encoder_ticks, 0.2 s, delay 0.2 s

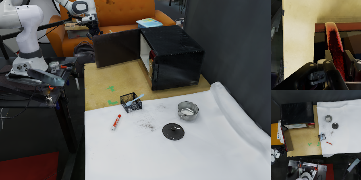R joints 120 53 -62 -126 40 132 95, 330 362 197, 15 -34 -93, 92 40 0, 25. Camera 670 -1122 899, -2 79 -62, 100 2 0
3415,2653,1337,613,2504,3546,3131,25

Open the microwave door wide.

3413,2658,1334,626,2499,3537,3139,0
